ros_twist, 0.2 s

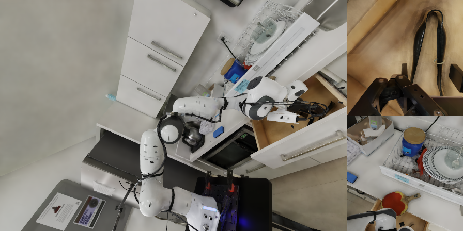R 505 -434 -131, 2 -1 -100, 49 87 0, 62. Camera -13 -764 542, 50 85 -15, 31 -34 -89

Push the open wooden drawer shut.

twist: {linear: {x: -0.014, y: -0.014, z: 0.270}, angular: {x: 0.14, y: -0.02, z: -0.13}}
gripper: {position: 0.062}
